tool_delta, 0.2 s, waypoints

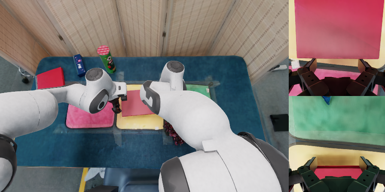R 68 834 345, -10 99 -2, 9 -1 -100, 85. L -178 830 323, 11 99 1, 10 -1 -99, 85. Camera 881, -4 91 41, 100 4 0

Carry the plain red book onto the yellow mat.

R489499515500498499500 L509500516501502501500
